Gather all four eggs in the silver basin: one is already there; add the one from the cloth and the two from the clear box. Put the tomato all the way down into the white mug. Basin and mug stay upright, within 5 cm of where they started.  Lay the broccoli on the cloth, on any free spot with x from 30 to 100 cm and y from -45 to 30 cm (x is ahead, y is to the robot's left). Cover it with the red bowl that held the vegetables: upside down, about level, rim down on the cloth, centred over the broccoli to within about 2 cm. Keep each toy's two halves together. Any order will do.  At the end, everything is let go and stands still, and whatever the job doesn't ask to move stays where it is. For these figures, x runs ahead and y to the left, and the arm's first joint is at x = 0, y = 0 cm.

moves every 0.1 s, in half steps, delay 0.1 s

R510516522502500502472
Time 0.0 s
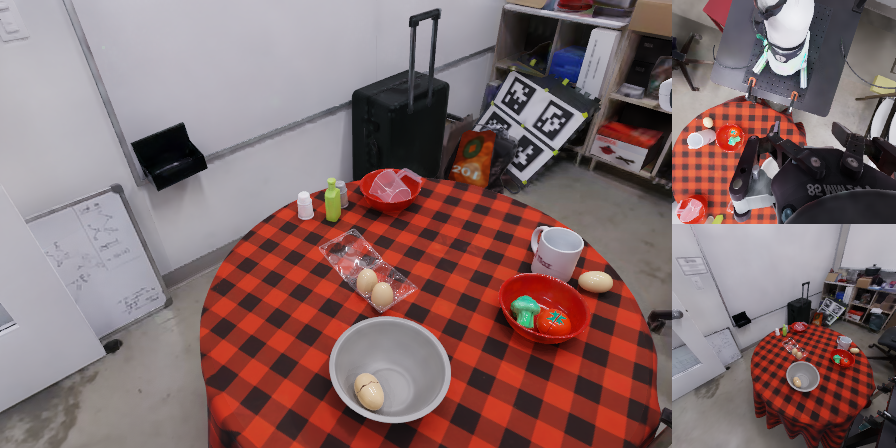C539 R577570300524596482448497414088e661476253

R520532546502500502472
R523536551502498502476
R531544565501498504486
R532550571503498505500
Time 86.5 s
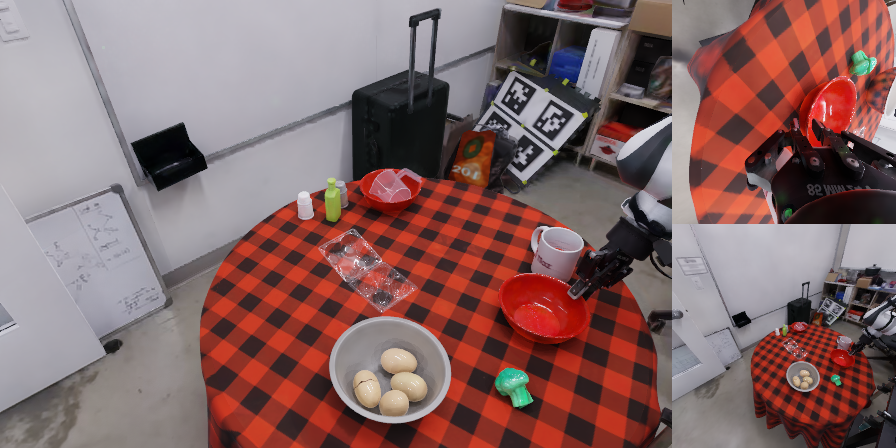C539 R608665397450585483419447474029e654512346

hold
R501498496
R501498496
R501498496
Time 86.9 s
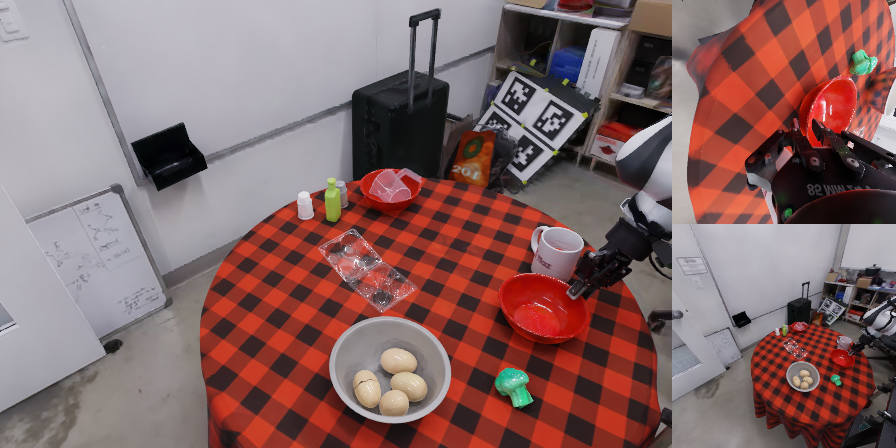C539 R608666397450585483419447474029e654512346

R503498496
R502498498
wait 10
R498498498500498500470
R498498498500498500470
R500498498500500500474
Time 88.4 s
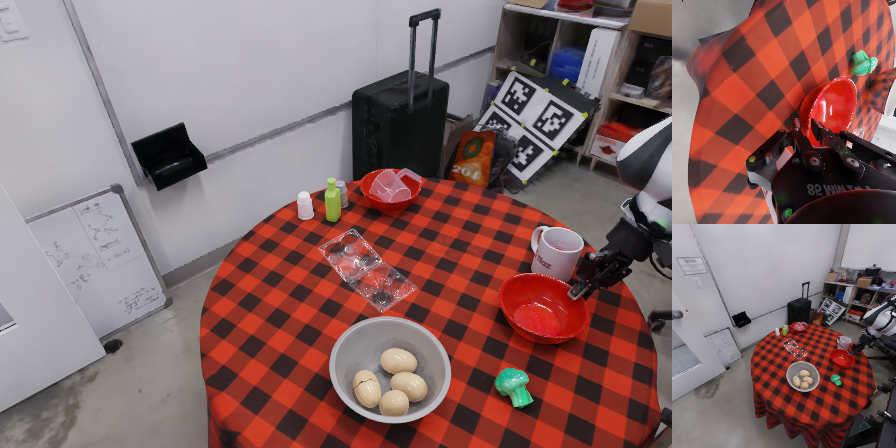C539 R608666397450585483419447474021e654512346

R500498498500500500484
R502498498500500500493
R502498500500500500493
R502498500500500500493
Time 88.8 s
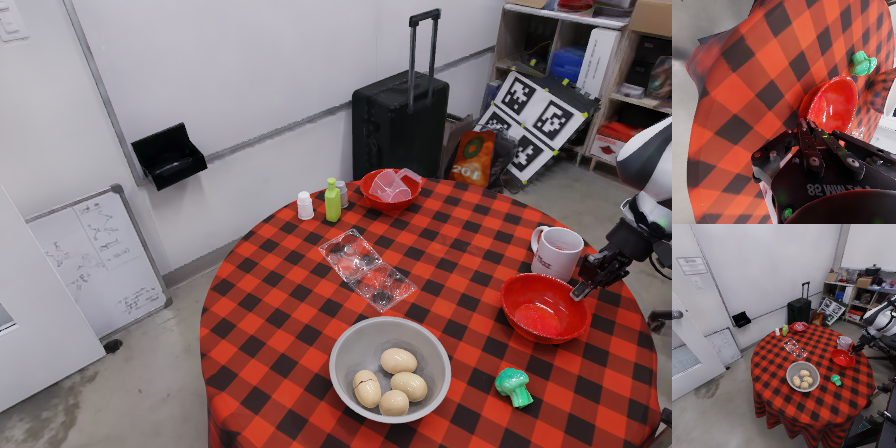C539 R608665397449585483420447474007e654511345

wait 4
R499466494
R500436490500498498493
R498404487505496485493
R497382485507496471493
R492378478512494457493
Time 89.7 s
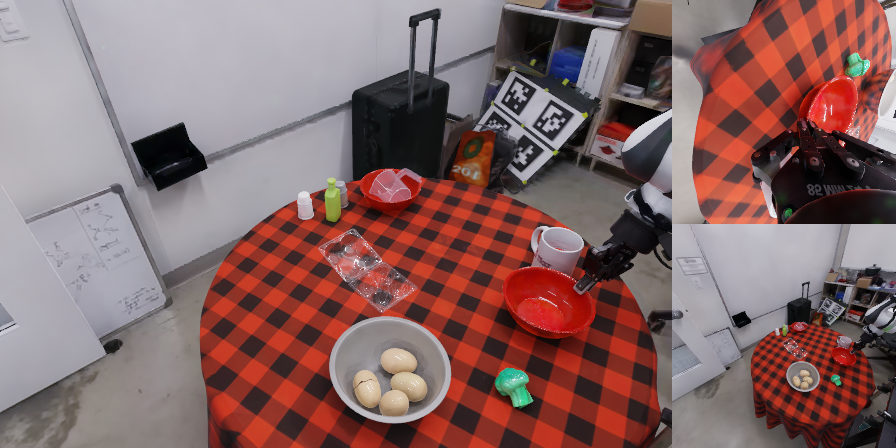C539 R608659397451586485419449472007e652505342

R487382473516494448493
R484394467517494442493
R484404465519494442493
R484414467521494443493
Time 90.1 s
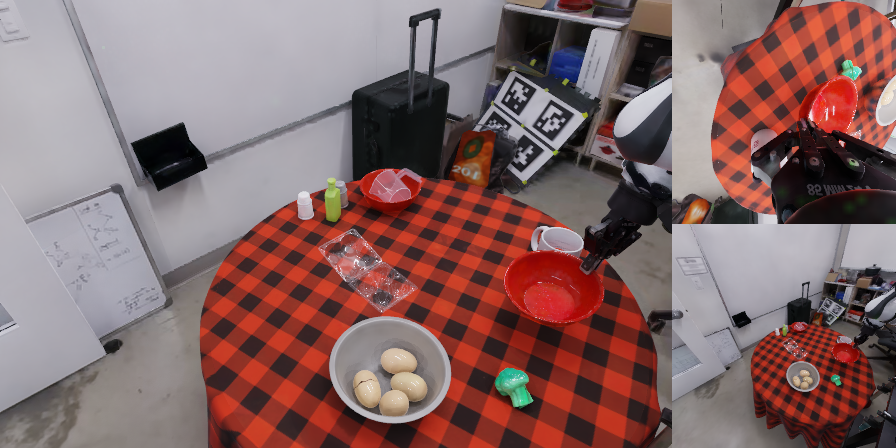C539 R606643394472595489411470465007e638489331

R483422470522496445493
R479430470524496447493
R473436471526496450493
R469444470527496452493
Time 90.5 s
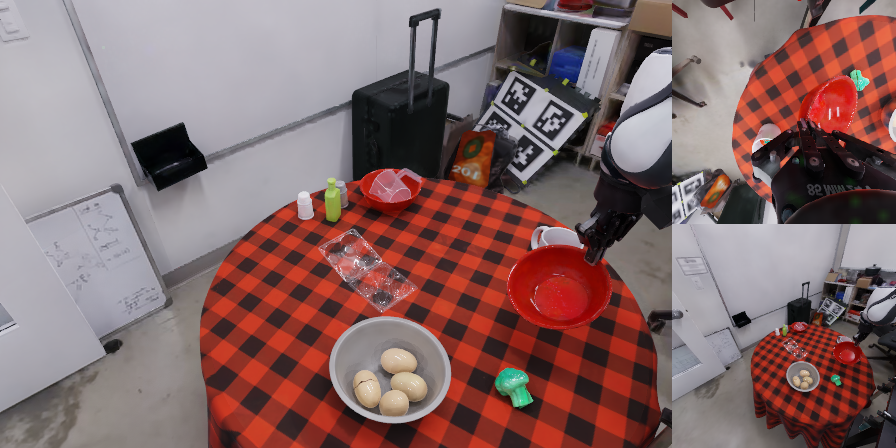C539 R602633389500600498409500458007e624480318

R465450469527496452493
R466456465527496452493
R465460467527496452493
R465462469527496450493
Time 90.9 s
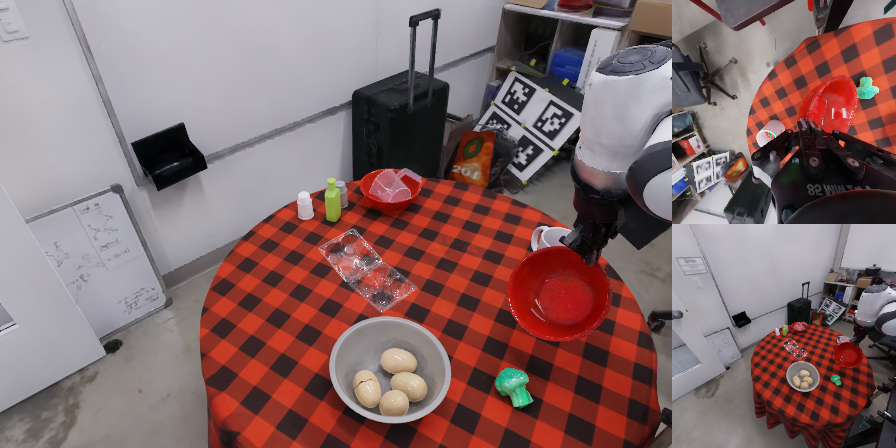C539 R596627382524596511414526456007e617476309

R465464471529496451493
R462466475531496451493
R457466480533494451493
R450468483533494451493
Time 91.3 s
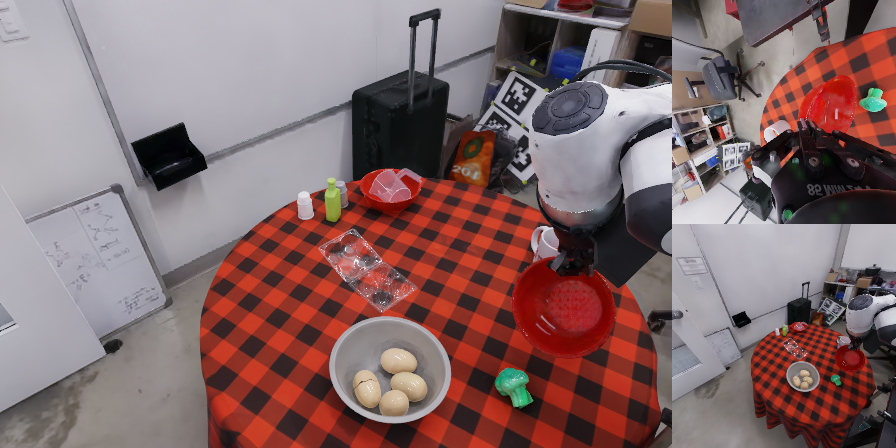C539 R592623374545586522425551457007e611475303

R446474484535492452493
R442484485535492452493
R438492484535490452493
R436500484535490452493
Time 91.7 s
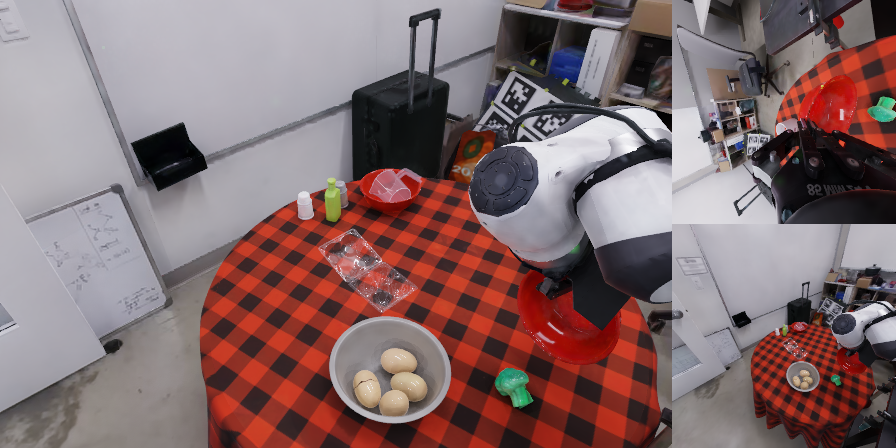C539 R586618366562570535441572463007e603476300

R434504484537490452493
R434514484537490452493
R432520483539490452493
R433534486539490452493
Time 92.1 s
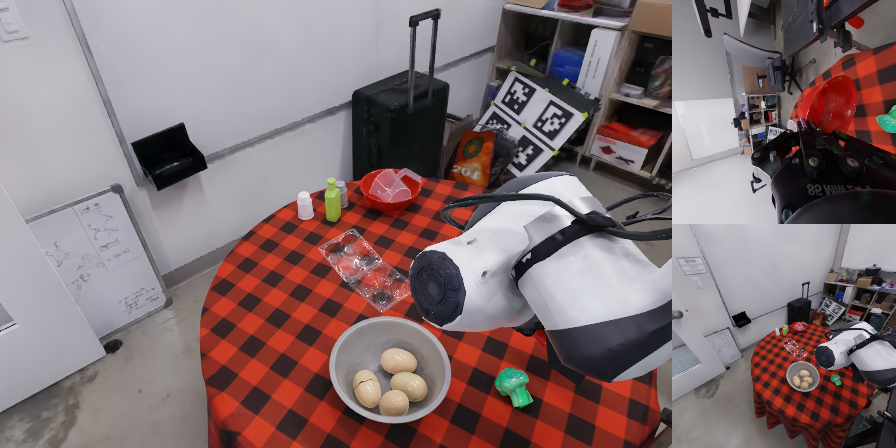C539 R581616360574548547461588472007e590484299

R434546484539490452493
R435566486541490453493
R437580486541490453493
R445592490538492458493
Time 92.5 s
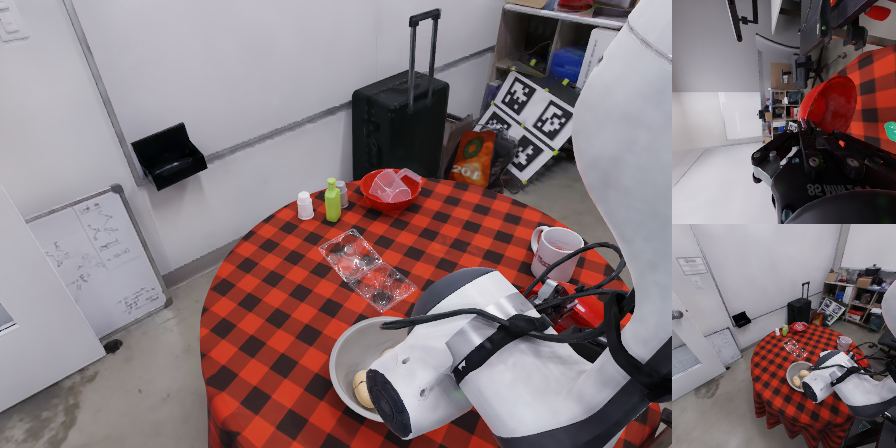C539 R575620355579522557484597485007e573498297

R452594495535492464493
R461580501529494473493
R470568507522496482493
R474554509516498491493
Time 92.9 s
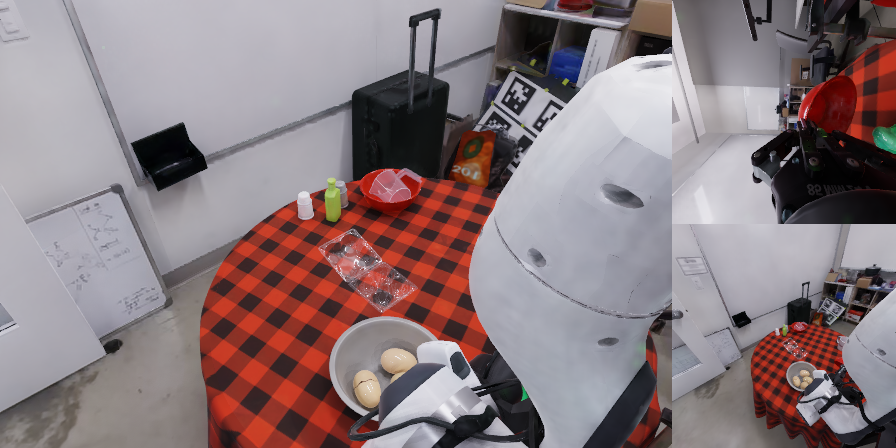C539 R571631352579501562501600496007e559518295

R476544510513500494493
R480530511513500498493
R482526507511500498493
R485526505511500498493
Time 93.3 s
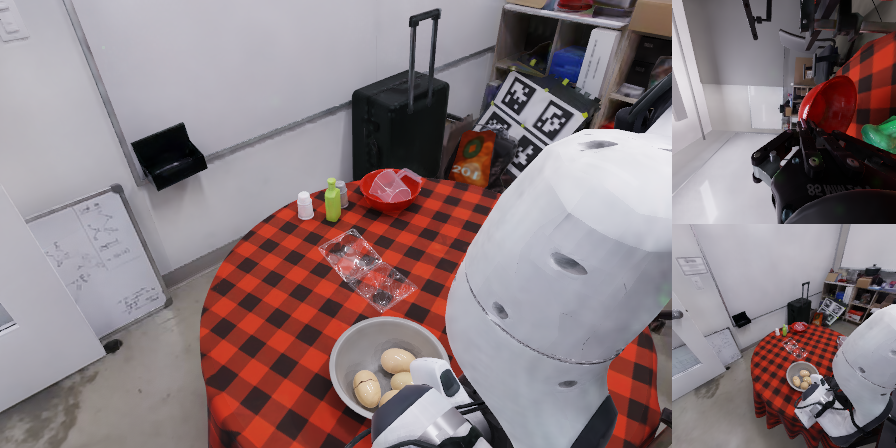C539 R569637353579498562504600499007e556527295

R487526504511500498493
R489528502511500498493
R489530502511500498493
R492528501508500499493
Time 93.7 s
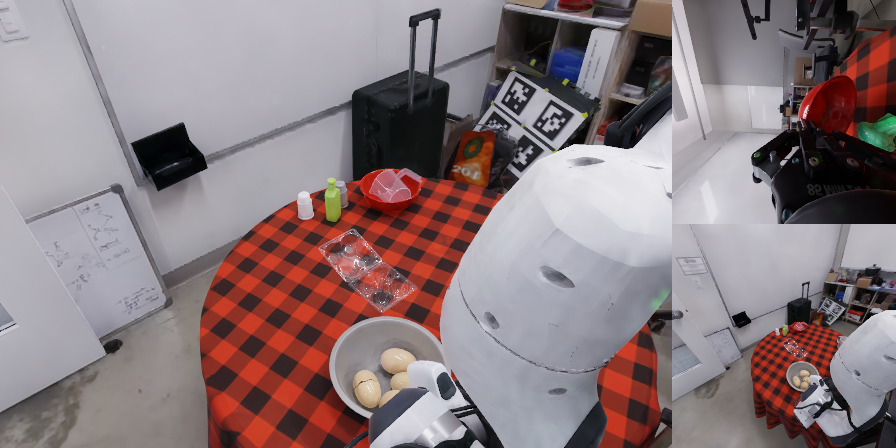C539 R569639353579497562504600499007e556529295

R492522501508500499493
R492516501508500499493
R490512500508500499493
R490512500508500499493
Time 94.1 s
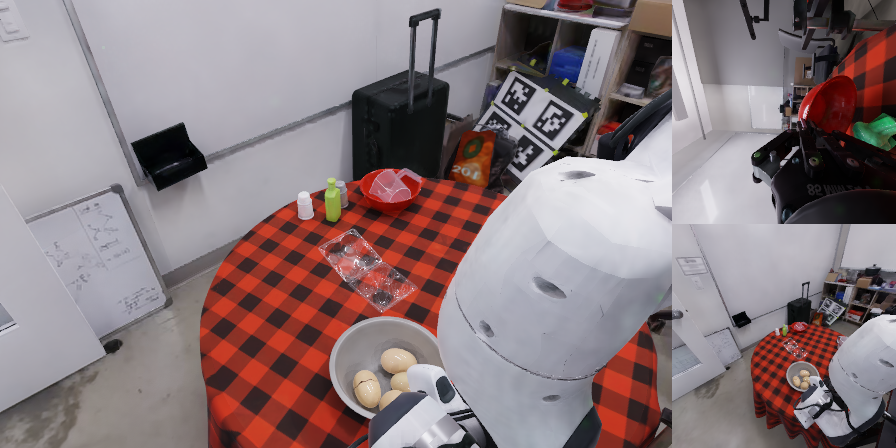C539 R569641353579497562504600499007e555532295

R492510501508500499493
R494508499506498499493
R498506500
hold
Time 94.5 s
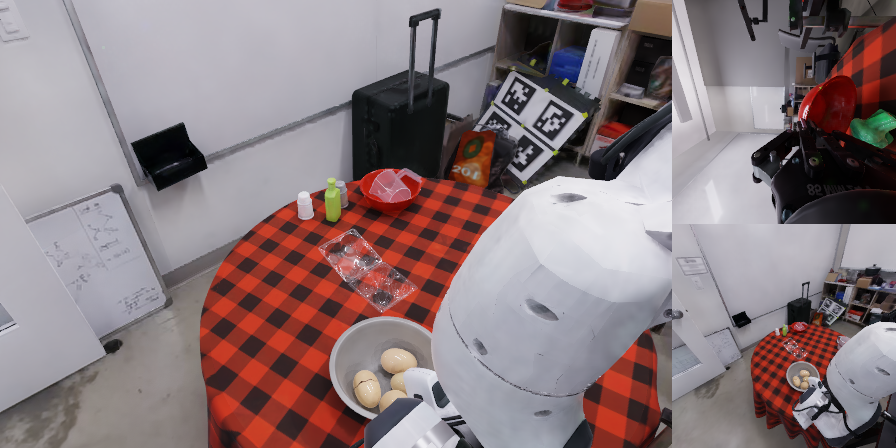C539 R568642353578495562504600502007e554534294

hold
R502496502
R502494502
R502496500
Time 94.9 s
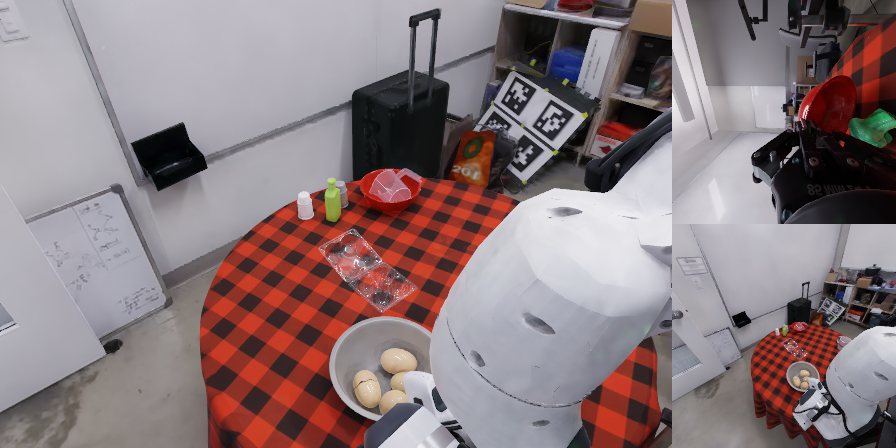C539 R568643353578494562505600504007e554535293

R502496500
R502496498
R502496498
R502496498
R502496498
R502496498
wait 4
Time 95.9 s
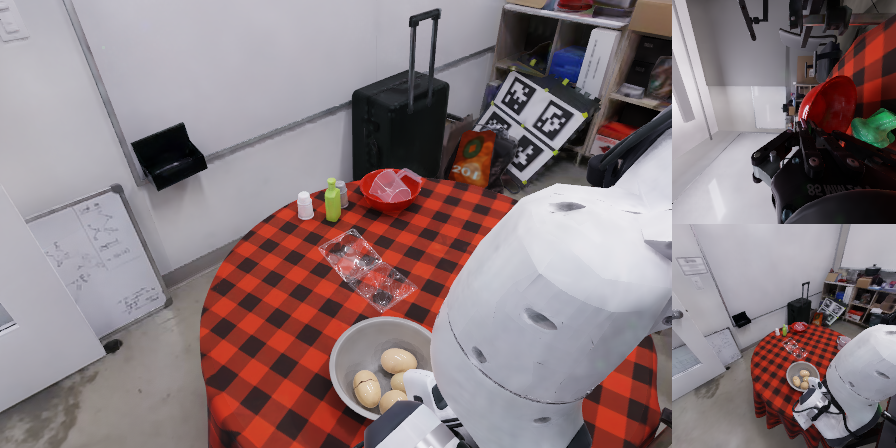C539 R568642353578494562504600504007e554535293

R500504500
R500506500
R498506500
R498504500
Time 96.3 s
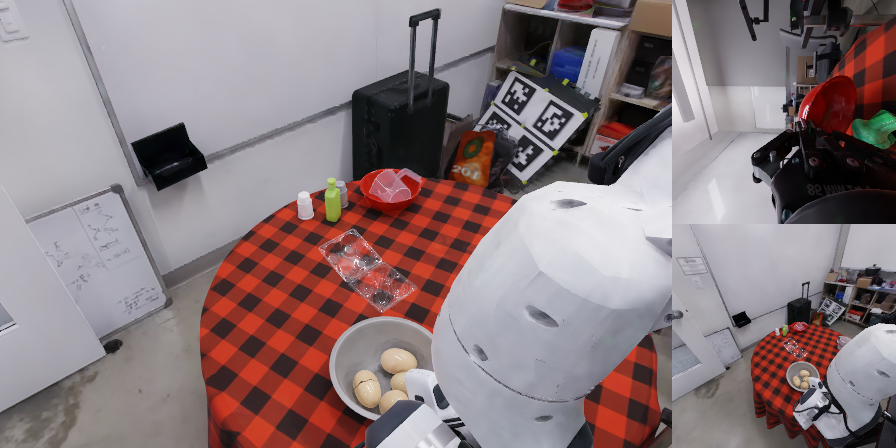C539 R568642353578494562505600503007e554534293

R498504502
R498502502
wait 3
R494500499497500504540
R491500496492500509540
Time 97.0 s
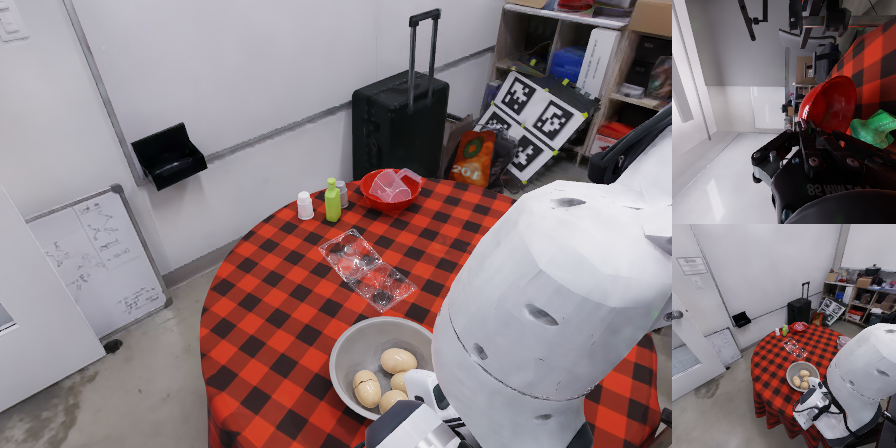C539 R568642353578495562504600503008e554534293

R489500494490500512540
R491496492487500516540
R497496493487500516540
R503496496485500516540
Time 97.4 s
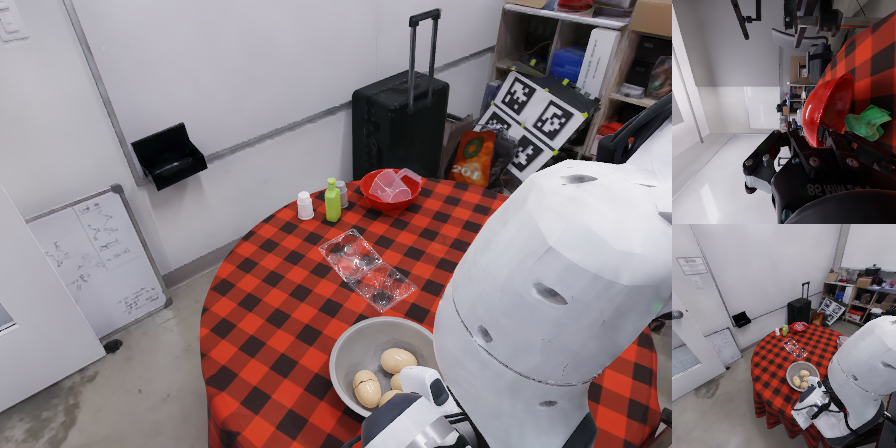C539 R566643352578502562498600499043e555531294

R509500498485500517540
R510504500482500519531
R510512502482500519521
R510518502482498521511
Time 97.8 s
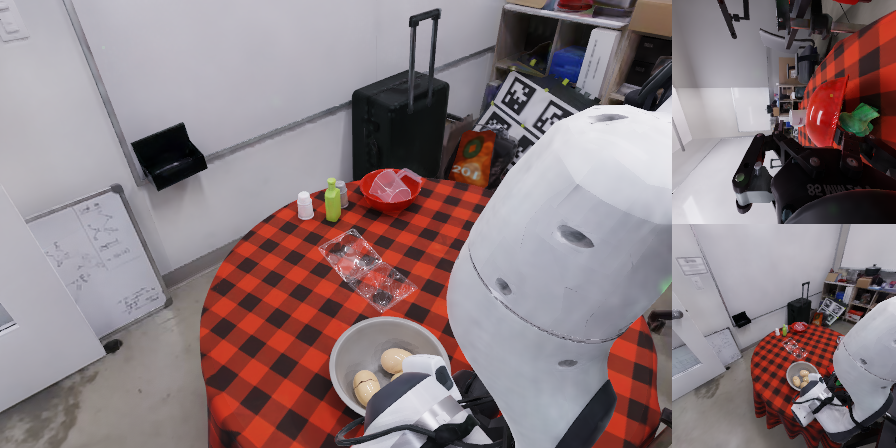C539 R566644352578514561489599491081e558524296

R502532498482498521500
R495542495482496523500
R489552492481496527500
R487560492478496529500
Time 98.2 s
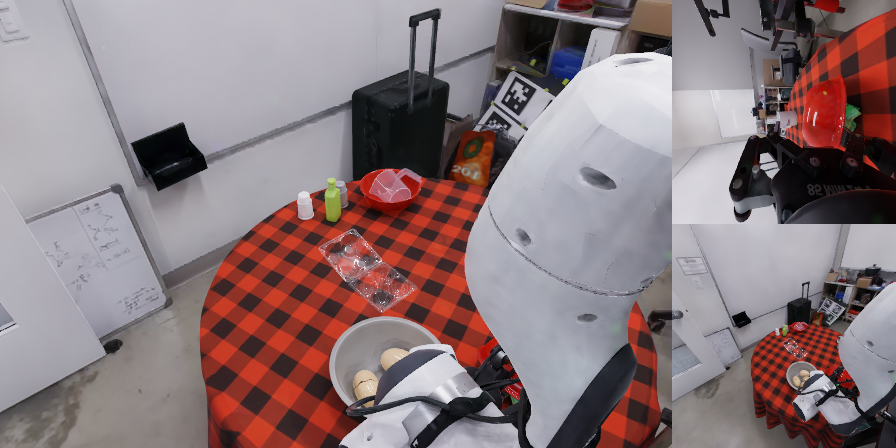C539 R565649351576530557477595481088e561519300

R487560492480496529500
R489560492481496527500
R491552492485496524500
R493546495488498520500
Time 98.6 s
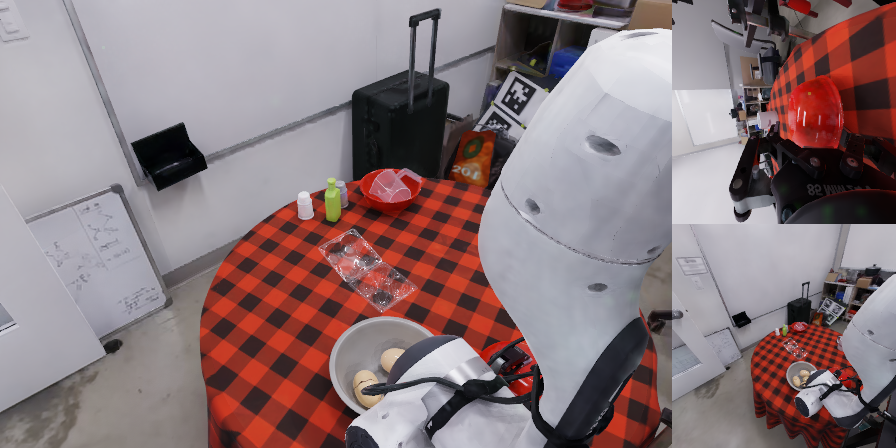C539 R563658349571547553464588470088e563517303

R493532495493498515500
R491520494496498511500
R484510489499498506500
R479504484
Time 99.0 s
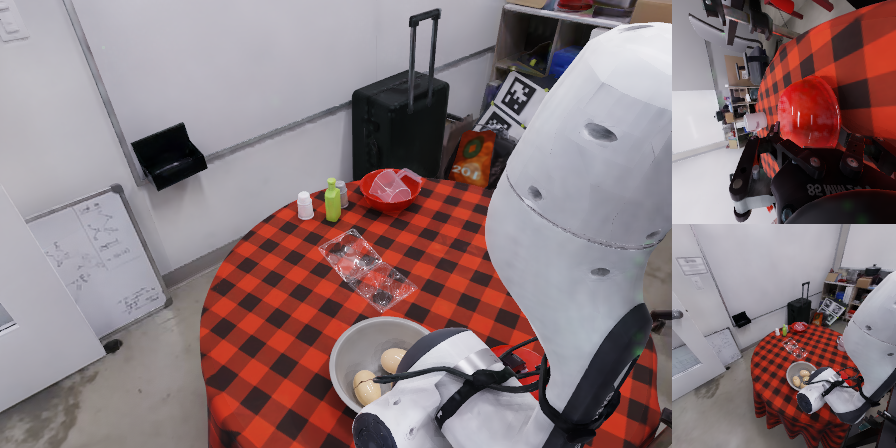C539 R562664348567555550457583465088e564516306

R470500476
R462500473
R457488470
R455474467506500499500
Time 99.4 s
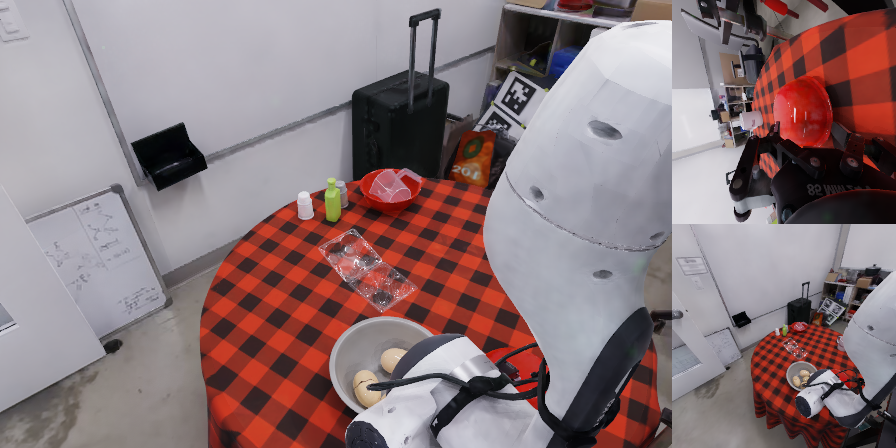C539 R557664344565558550455581463088e564516305

R459446470507500497500
R462420473507500495500
R473398479505500495500
R483384485503500494500
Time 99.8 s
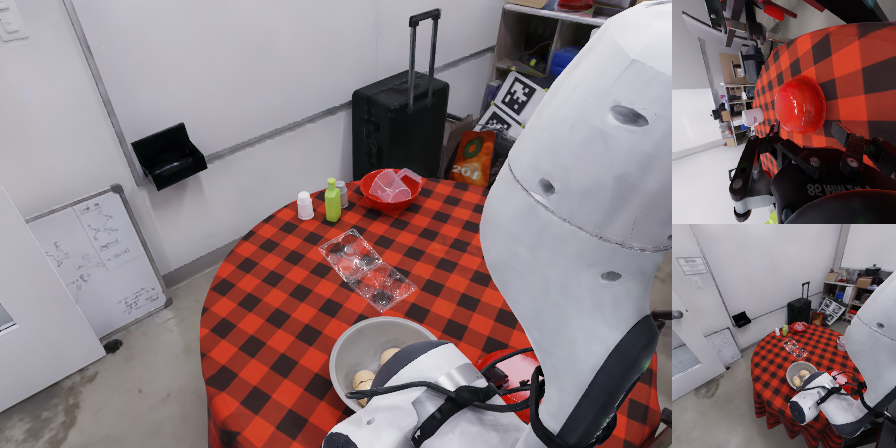C539 R551658340564558550454581464088e564513302

R496412491
R507442493
R515472495501500494500
R517492495501500492500
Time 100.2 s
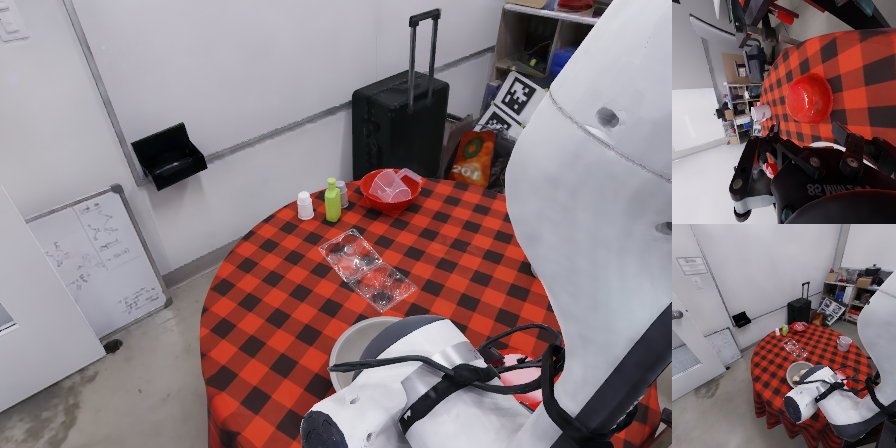C539 R547646339564558551454581465088e568505299

R515498495501500492500
R511498496501500494500
R507500497
hold
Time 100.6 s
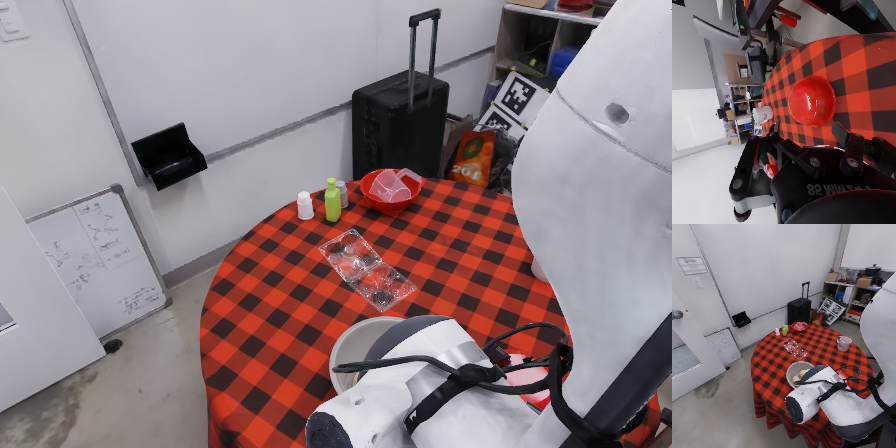C539 R549645339565557551455582465088e568504299

hold
hold
R499502504
R499502504
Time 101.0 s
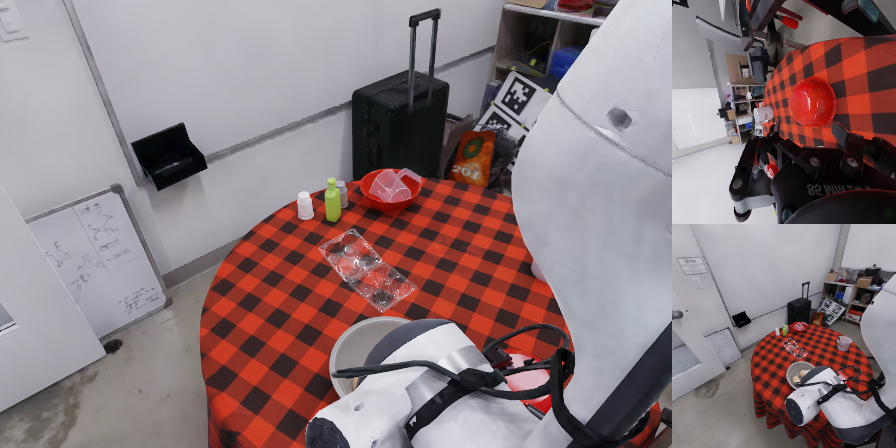C539 R549645338565556551456583465088e568504298

R497504504
R498504502
R496504499
R496504499
